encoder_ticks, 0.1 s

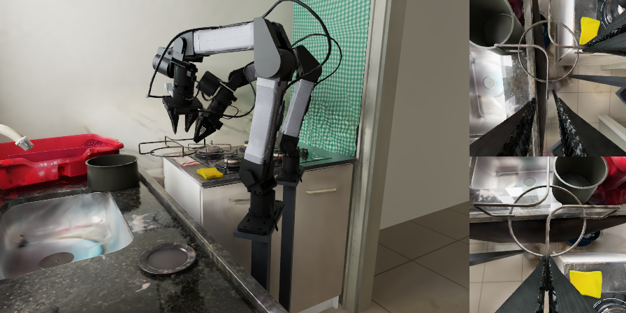R joints 24 75 55 -35 -13 -18, 294 -29 155, 41 43 -80, 71 -70 -1, 5. L joints -14 80 78 -69 11 28, 282 101 209, 26 -25 -93, -69 -72 0, 34. Camera -186 922 348, 33 -91 -23, -94 -34 0
2318,2902,2675,1644,1897,1842,5,1891,2959,2937,1260,2172,2365,34

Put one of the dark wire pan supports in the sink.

2318,2903,2675,1644,1895,1842,0,1889,2962,2933,1265,2170,2360,34
